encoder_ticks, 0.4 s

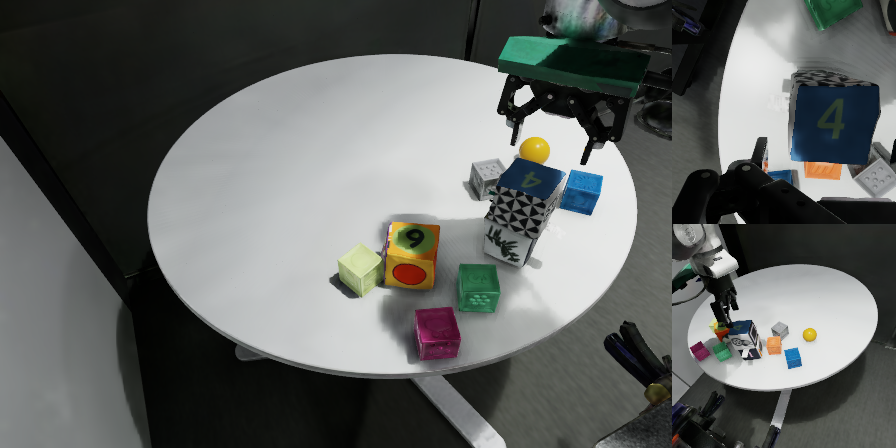R joints 1 11 11 -135 -3 144 75, 490 108 213, -4 0 -100, 87 49 -3, 84. Camera 144 553 604, 66 -24 -71, -41 -91 -8
2060,2173,2174,509,2014,3689,2902,84

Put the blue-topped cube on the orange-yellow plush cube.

2070,2205,2168,524,1992,3715,2947,84
